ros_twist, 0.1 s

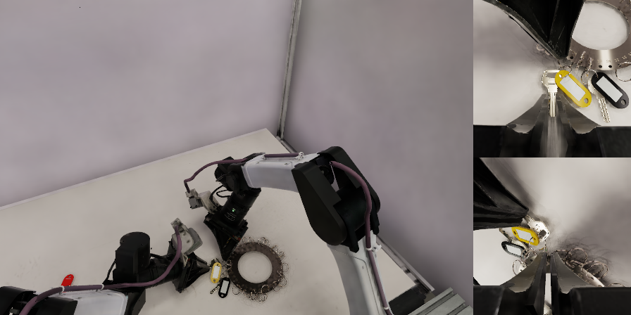R 348 -155 30, -6 56 -83, 61 -64 -48, 6. L 343 -99 24, 9 -94 -33, -99 -10 2, 6. Camera -33 0 714, 67 -33 -66, -44 -90 0

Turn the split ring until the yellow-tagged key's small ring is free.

right_twist: {linear: {x: -0.021, y: -0.008, z: 0.018}, angular: {x: 0.02, y: -0.51, z: -0.22}}
right_gripper: {position: 0.000}
left_twist: {linear: {x: -0.001, y: 0.006, z: -0.001}, angular: {x: 0.00, y: 0.00, z: 0.00}}
left_gripper: {position: 0.000}
